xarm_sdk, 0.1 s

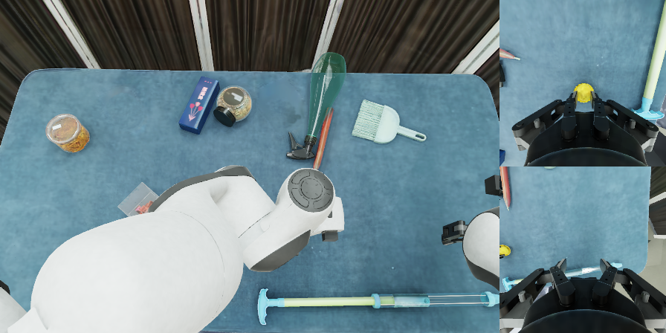R 387 -420 173, 0 1 -100, -7 -100 -1, 70. L 401 -81 46, 1 0 -100, -99 -10 -1, 27. Camera 242 -3 844, 36 3 -93, 10 -100 1
right.set_servo_cartesian([386.7, -420.0, 173.3, -179.6, -0.1, -4.2])
right.set_gripper_position(700)
left.set_servo_cartesian([400.7, -81.1, 45.5, -179.7, -0.2, -84.3])
left.set_gripper_position(271)

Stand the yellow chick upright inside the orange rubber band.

right.set_servo_cartesian([386.7, -420.0, 173.3, -179.7, -0.1, -4.2])
right.set_gripper_position(698)
left.set_servo_cartesian([398.4, -79.1, 84.6, -180.2, 0.1, -84.2])
left.set_gripper_position(4)
